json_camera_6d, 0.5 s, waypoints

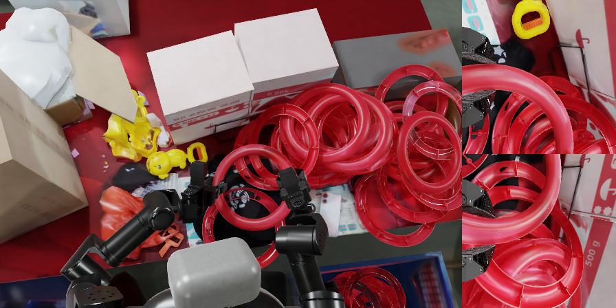R 202 66 1275, -2 -45 89, 92 -36 -16, 40. L -48 94 1336, 33 -28 90, 94 18 -28, 40. Camera 1384, 0 -35 -94
{"right": {"position": [0.202, 0.066, 1.275], "rotation": [-0.394, -0.819, -0.417, 0.919, -0.360, -0.161], "gripper": 0.040}, "left": {"position": [-0.048, 0.094, 1.336], "rotation": [0.087, -0.942, -0.325, 0.941, 0.185, -0.285], "gripper": 0.040}}

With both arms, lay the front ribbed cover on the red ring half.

{"right": {"position": [0.173, 0.182, 1.309], "rotation": [-0.275, -0.884, -0.379, 0.934, -0.339, 0.113], "gripper": 0.000}, "left": {"position": [-0.082, 0.203, 1.304], "rotation": [0.171, -0.970, -0.172, 0.978, 0.188, -0.086], "gripper": 0.000}}
